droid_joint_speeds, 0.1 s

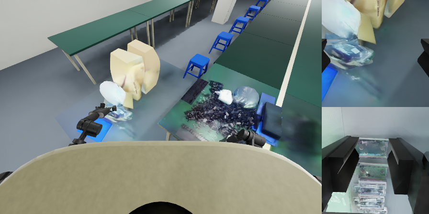R joints -104 88 119 -95 8 84 102, 314 -446 16, -1 1 -100, -77 64 1, 28. L joints -81 -91 104 -100 20 45 -20, 608 416 186, 75 2 -66, 1 -100 -3, 78. Torso joints 309. Base. Camera 120 0 936, 54 0 -84, 0 -100 0

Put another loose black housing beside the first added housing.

[0.00, 0.00, 0.00, 0.00, 0.00, 0.00, 0.00, 0.48, 0.00, 0.00, 0.00, 0.00, 0.00, 0.00, 0.00, 0.00, 0.000, 0.000, 0.000, 0.00]
